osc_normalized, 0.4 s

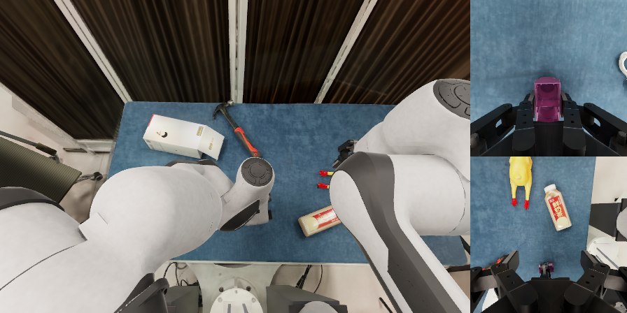R 335 -246 308, 1 2 -100, -100 1 -1, 85. L 352 -51 29, 1 0 -100, -12 99 0, 29. Camera 164 3 856, 40 -1 -92, 0 -100 1

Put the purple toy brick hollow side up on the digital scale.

[0.000, 0.000, 0.000, 0.000, 0.000, 0.000, -1.00, 0.062, 0.162, 0.312, 0.000, 0.000, 0.000, 1.00]
